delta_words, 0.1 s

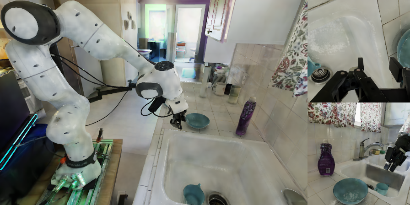R 151 442 629, 32 91 24, 47 -38 80, 47. Camera 553, 1 46 89, 100 -2 0

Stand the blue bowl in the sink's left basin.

R right 21 down 9 away 28 tipaway 2 cw 3 close 5
